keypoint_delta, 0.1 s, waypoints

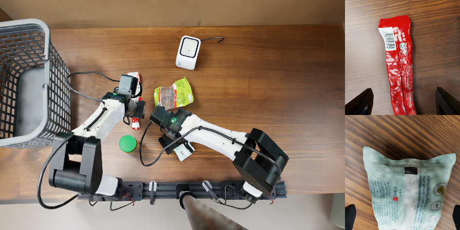R 19 845 163, 0 100 0, 83 0 55, 99. L -159 850 289, 3 97 24, 99 0 -13, 59. Camera 893, 0 95 30, 100 0 0

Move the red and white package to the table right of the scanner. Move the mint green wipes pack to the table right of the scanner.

R505513497510501499499498498 L498516500494502491503502490
